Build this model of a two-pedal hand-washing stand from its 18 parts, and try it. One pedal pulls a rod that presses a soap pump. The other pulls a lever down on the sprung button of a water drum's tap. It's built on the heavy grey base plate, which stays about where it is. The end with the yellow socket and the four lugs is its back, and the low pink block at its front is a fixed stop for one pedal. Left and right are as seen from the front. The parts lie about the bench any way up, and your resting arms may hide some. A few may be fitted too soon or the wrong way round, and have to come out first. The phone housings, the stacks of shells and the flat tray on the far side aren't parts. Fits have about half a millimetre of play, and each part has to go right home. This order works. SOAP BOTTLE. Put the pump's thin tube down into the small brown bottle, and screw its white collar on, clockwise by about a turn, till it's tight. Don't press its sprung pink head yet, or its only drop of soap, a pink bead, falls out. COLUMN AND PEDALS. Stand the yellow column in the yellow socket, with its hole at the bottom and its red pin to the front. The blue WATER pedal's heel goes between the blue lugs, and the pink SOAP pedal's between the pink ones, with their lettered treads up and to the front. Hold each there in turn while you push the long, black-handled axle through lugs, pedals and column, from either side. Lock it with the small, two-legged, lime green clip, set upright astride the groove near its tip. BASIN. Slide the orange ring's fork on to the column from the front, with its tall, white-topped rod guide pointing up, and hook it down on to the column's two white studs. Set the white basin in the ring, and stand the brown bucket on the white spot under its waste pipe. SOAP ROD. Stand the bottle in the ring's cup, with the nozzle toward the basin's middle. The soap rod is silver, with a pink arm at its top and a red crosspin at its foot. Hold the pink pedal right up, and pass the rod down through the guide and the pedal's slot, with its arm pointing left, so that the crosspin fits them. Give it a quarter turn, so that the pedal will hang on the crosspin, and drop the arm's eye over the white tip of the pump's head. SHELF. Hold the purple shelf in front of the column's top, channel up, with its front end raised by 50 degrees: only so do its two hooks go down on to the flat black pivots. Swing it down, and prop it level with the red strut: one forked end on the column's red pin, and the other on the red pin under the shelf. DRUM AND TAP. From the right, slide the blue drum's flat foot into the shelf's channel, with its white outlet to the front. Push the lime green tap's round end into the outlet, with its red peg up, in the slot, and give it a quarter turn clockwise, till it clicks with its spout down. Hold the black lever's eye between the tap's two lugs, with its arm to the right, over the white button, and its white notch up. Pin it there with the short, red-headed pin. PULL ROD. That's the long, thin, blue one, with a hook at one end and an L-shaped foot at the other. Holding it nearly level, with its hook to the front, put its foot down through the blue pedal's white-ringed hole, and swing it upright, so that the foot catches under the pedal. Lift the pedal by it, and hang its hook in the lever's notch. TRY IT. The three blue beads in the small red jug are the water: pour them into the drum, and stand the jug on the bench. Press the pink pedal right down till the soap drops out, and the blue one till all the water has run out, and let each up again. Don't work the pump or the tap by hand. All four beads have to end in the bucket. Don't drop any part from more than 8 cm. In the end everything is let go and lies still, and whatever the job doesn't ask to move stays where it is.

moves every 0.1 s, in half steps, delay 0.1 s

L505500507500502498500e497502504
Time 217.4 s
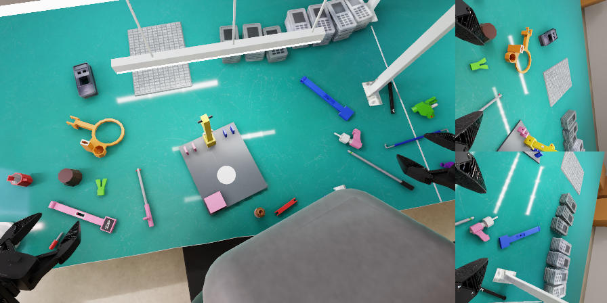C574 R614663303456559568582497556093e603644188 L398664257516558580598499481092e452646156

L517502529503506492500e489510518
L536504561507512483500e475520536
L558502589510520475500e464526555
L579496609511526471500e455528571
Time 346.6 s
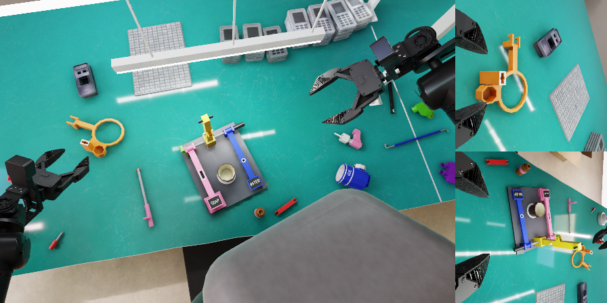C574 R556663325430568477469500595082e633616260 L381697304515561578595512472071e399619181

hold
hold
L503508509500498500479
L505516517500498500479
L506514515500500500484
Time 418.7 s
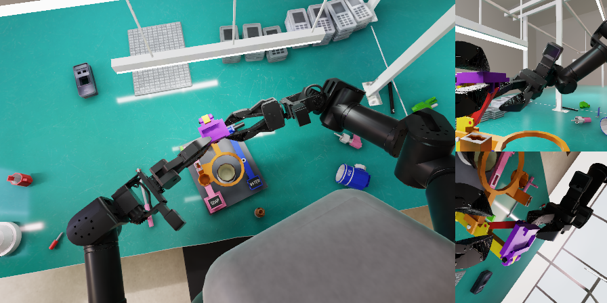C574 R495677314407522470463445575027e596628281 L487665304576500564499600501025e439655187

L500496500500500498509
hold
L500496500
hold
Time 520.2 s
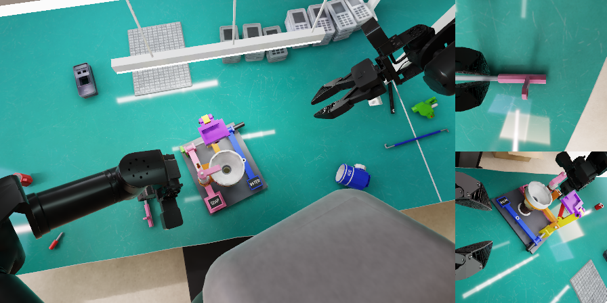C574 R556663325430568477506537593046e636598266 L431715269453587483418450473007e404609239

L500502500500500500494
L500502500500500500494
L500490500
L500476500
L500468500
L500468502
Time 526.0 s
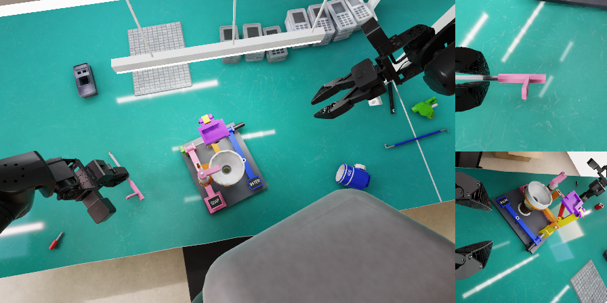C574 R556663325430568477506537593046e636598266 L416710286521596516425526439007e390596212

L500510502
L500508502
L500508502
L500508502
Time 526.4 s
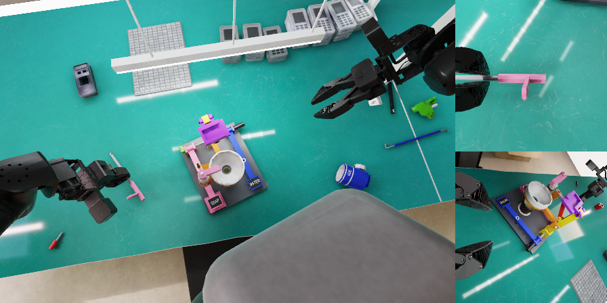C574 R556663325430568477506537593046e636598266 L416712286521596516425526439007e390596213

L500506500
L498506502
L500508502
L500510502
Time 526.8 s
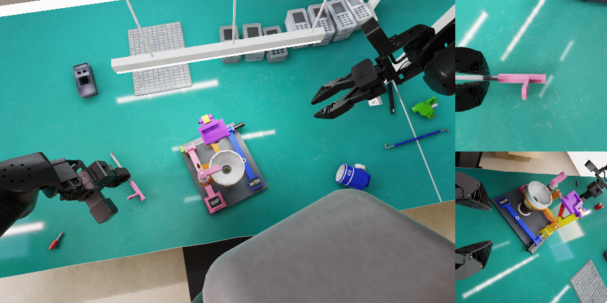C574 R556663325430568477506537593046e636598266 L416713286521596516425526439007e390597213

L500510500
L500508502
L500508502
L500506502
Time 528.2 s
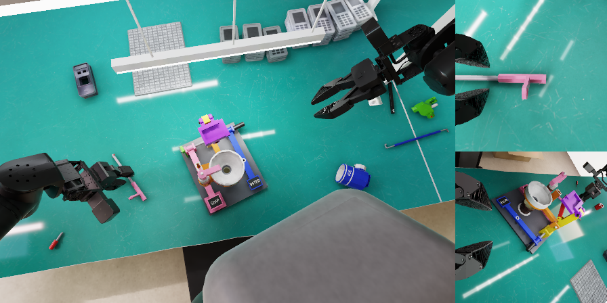C574 R556663325430568477506537593046e636598266 L416715286521597516425526439031e391597214

L492468499
L494468501
L494468501
L496468499
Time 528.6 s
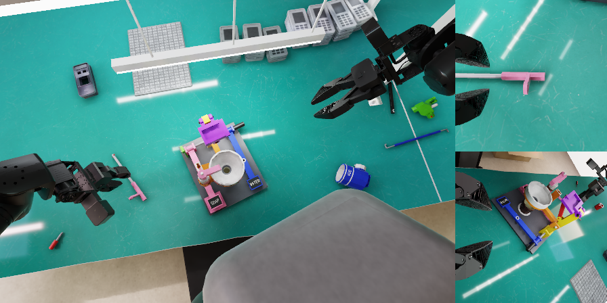C574 R556663325430568477506537593046e636598266 L415711285520597516425526439031e390596211

L498478502
L499490504
L499496504
L499496504
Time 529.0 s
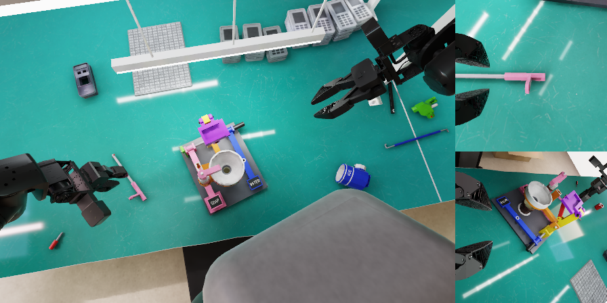C574 R556663325430568477506537593046e636598266 L414707284520597516425526439031e389594209

L499496504
L501496504
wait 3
L508494491501500506500
L515490484502498511500
L521488481502500513500
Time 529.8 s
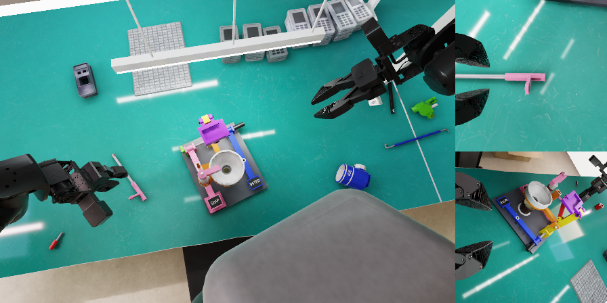C574 R556663325430568477506537593046e636598266 L415706284517597517425524439031e389594208

L522490479500500512500
L524490478502500513500
L517494483501500508500
L520498479499500506505
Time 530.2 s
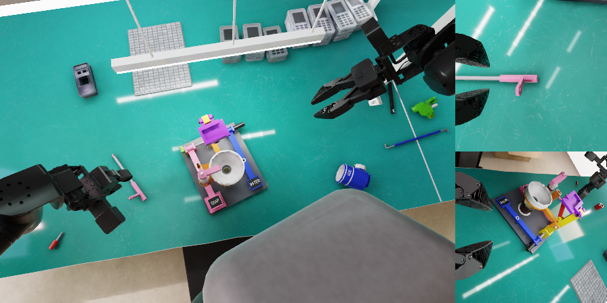C574 R556663325430568477506537593046e636598266 L419704281508598518423518439031e389593203

L518496479501498508505
L525496474501500506500
L523496473499500506500
L518498477499500506500
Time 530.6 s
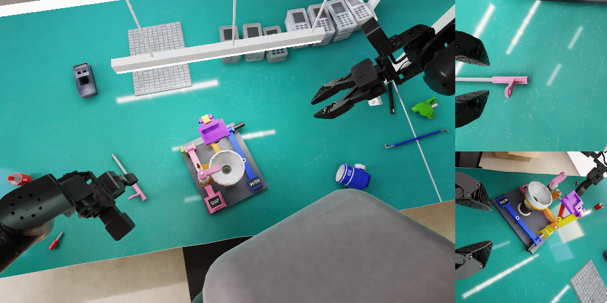C574 R556663325430568477506537593046e636598266 L422702277503598519423514438036e388593200

L518498479499500506500
L516498480
L515498482499500504500
L511498484501500506500
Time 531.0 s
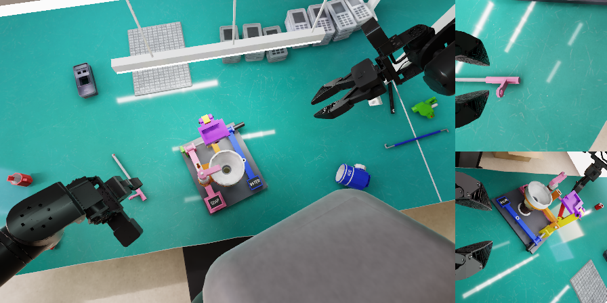C574 R556663325430568477506537593046e636598266 L425701275500598518422511438036e388593199

L513500486
L511504486499500504500
L506508487499498506500
L511508486499500506500
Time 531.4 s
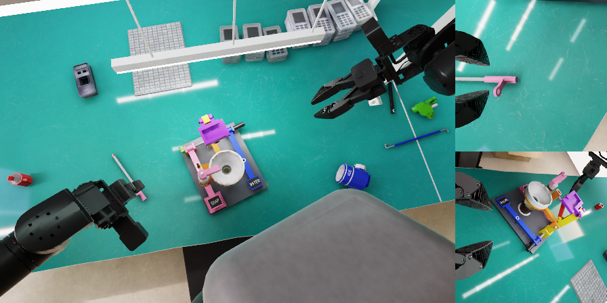C574 R556663325430568477506537593046e636598266 L427701272495598519422508438036e388593198

L510508490
L510508490499500504500
L508506491499498506500
L510506490
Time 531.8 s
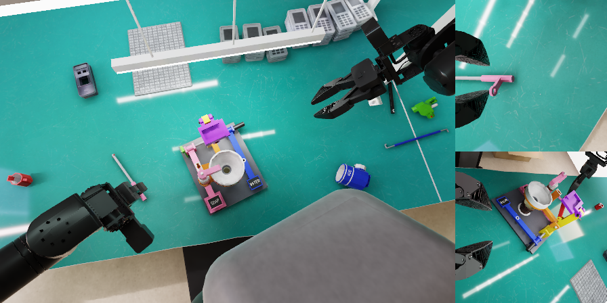C574 R556663325430568477506537593046e636598266 L428701271491598519422505437036e389594199

L510506492499500504500
L506506491
L510506490499502504500
L506506491
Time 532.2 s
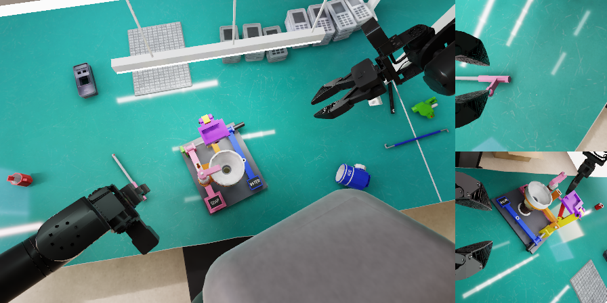C574 R556663325430568477506537593046e636598266 L429702270488597519422503437036e389595201

L510508490499500504500
L506506491
L510506490500500502500
L506506491501500504500
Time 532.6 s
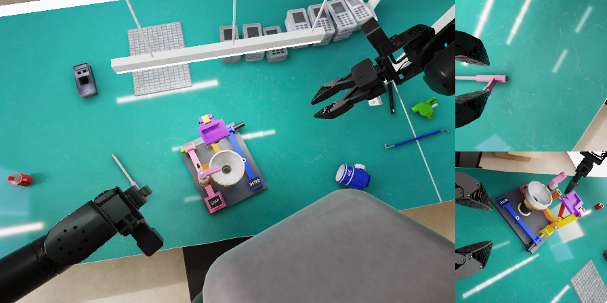C574 R556663325430568477506537593046e636598266 L430702269485597520422501437036e389596202

L508506489
L506506491
L501504496
hold
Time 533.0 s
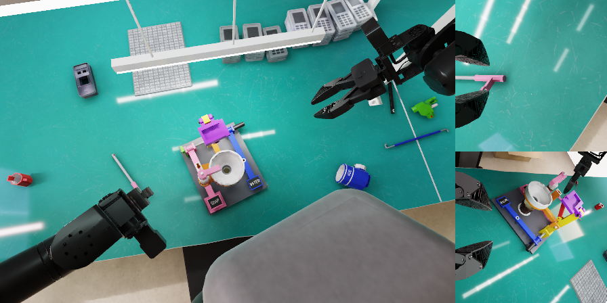C574 R556663325430568477506537593046e636598266 L431703268484597520422500437036e389596202

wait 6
L500510502
L497522506
L495530503
L493530503
L496520501
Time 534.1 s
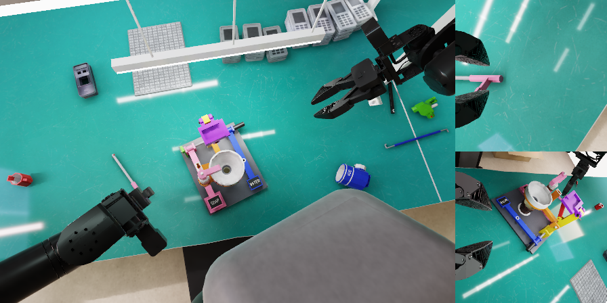C574 R556663325430568477506537593046e636598266 L431708269484597520422500437036e389598204

L495518503
L497524506
L495526503
L496524501
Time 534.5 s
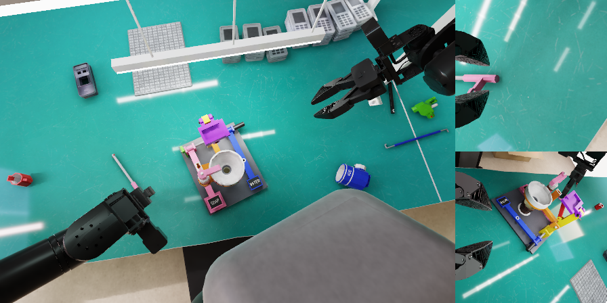C574 R556663325430568477506537593046e636598266 L430712270484597520422500437036e390599207

L495520503
L497518504
L498510502500500502464
L500504498500500502464
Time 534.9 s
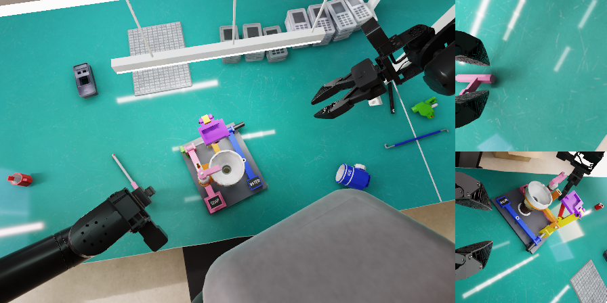C574 R556663325430568477506537593046e636598266 L429716271484597520422500437031e390601209

L500500498500500500474
L500500498498500500489
L500500498498500500489
L500498498500500500489
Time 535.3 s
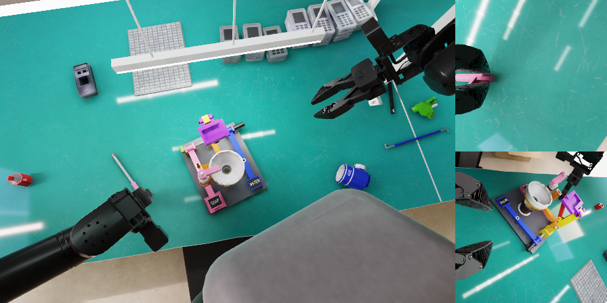C574 R556663325430568477506537593046e636598266 L429716271483596520422500437012e391601209

L500488498
L500476500
L499470504
L499466506
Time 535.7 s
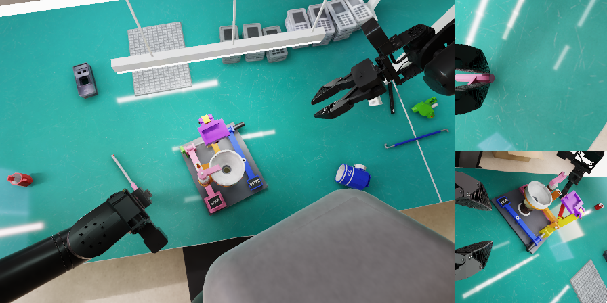C574 R556663325430568477506537593046e636598266 L429714270483597520422499437013e390600208

L499466506
L499468506
L499480506
L499492504
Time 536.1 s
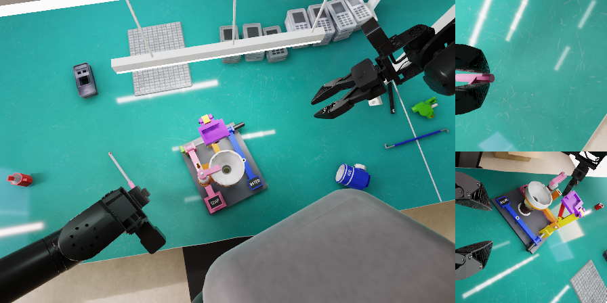C574 R556663325430568477506537593046e636598266 L429708270483597520422499437013e389598205

L497496504
L497496504
L499496504
L499498504
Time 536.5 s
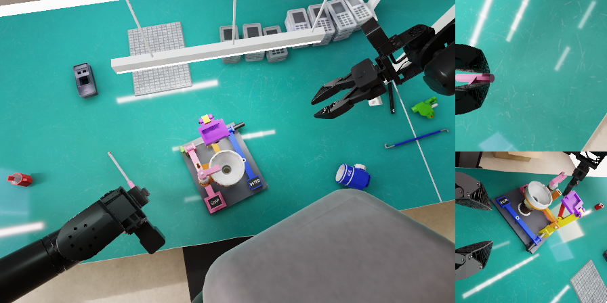C574 R556663325430568477506537593046e636598266 L429708270483597520422500437013e389598205

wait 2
L499498504500498500490e500500502
L501494508498494498490e501500504
L504486515497490495490e501500508
L506478521495486493490e502500513
L509472528493482491490e501500516
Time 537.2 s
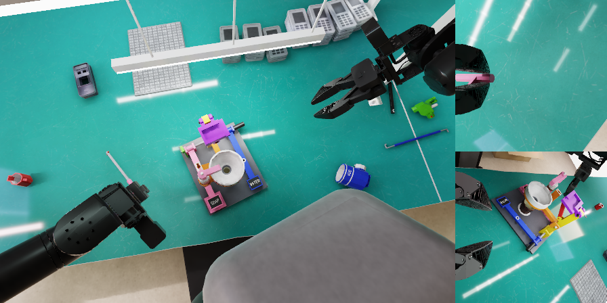C574 R556663325430568477506537593046e636598266 L430705272485597517426500433013e389597206

L517464533492480488490e503500521
L524456537493478485490e503500521
L534446538491478480490e503500521
L542438538490478478490e504500523
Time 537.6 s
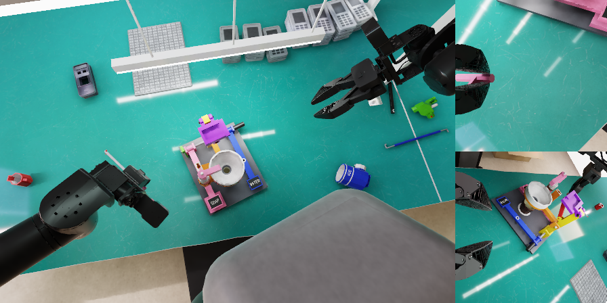C574 R556663325430568477506537593046e636598266 L434698278493599508437502422012e390597210

L552428537488478476490e504500525
L561418533487480471490e506500525
L570408530487484467490e504500523
L573400525488488465490e504500523
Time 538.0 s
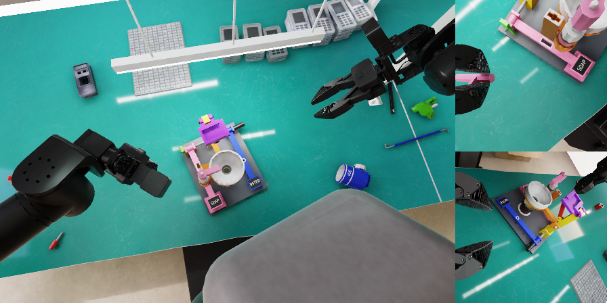C574 R556663325430568477506537593046e636598266 L446682283513599497450504413012e391597215

L574392519486490465490e504500521
L571388514488492465490e504500521
L568388508490496466490e505500519
L561390500489500468490e505500517
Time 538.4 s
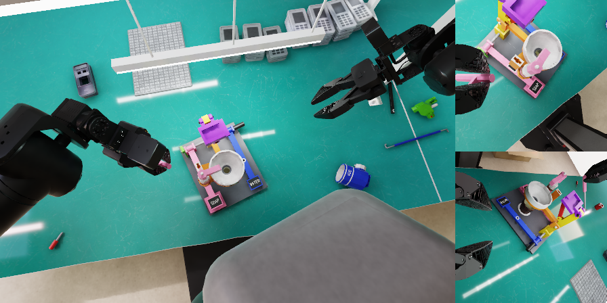C574 R556663325430568477506537593046e636598266 L462660285538592488457506410012e392597219

L551398497491502470490e506500515
L541410495492504474490e504500513
L532426493494504479490e502500511
L523444494495502483490e503500507
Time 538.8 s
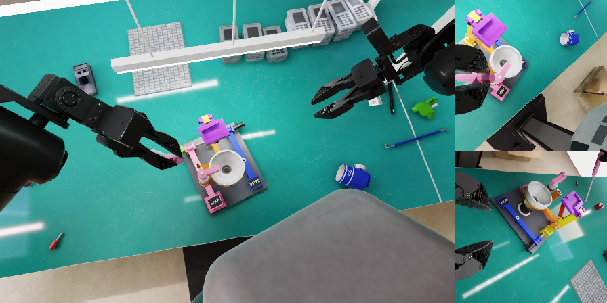C574 R556663325430568477506537593046e636598266 L472640284556581481457509410012e392597222

L513466496497502491490e501500504
L504488499e502502502
hold
hold
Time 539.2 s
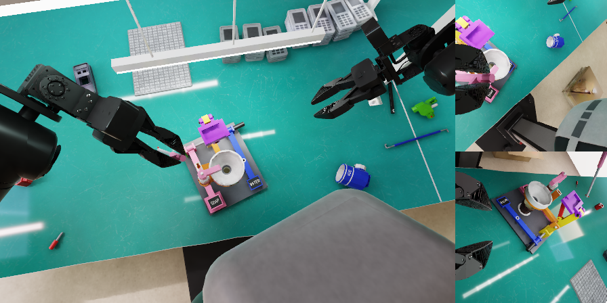C574 R556663325430568477506537593046e636598266 L474634283560577479456510411013e393597223

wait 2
L507504495493500493490e500504500
L518504491482500477490e504512503
L527502495469498458490e507522507
L525498508463492445490e510530512
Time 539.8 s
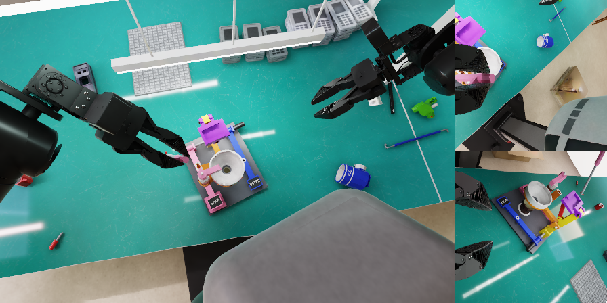C574 R556663325430568477506537593046e636598266 L477633282569567473457507410013e393598223

L514496527465486443490e510532510
L499500538472482452490e511528508
L495504532483486471490e507518505
L495506515492494488490e504508503
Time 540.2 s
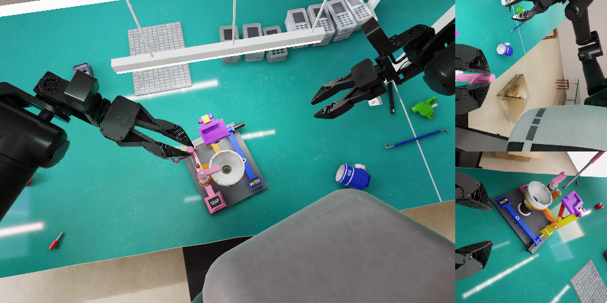C574 R556663325430568477506537593046e636598266 L480631287590531469467502406013e395604225

L499502504
hold
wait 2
R496502497e500500500
R483506491501500504500e500502498
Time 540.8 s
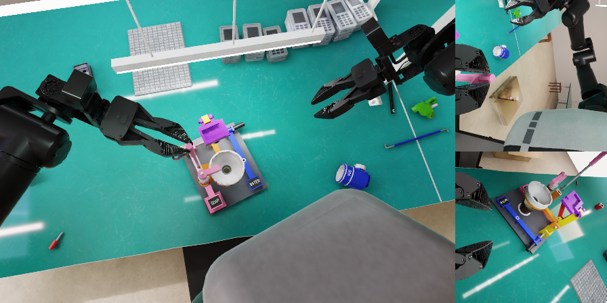C574 R556663325430568478506537593046e636599266 L479631288591527470468501405013e395604225

R465512480501500508500e503504496
R449520467498502510500e503504496
R434522458496504511500e503506494
R426522449495506515500e503506492
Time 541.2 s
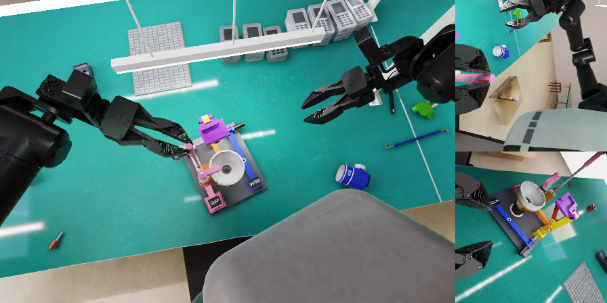C574 R548665321425563480506537593046e637599265 L479631288591527470468501405013e395604225

R419522439493510517500e506506489
R419522431487514516500e506508487
R415518427483520515500e506508487
R422516426479526515500e507506485
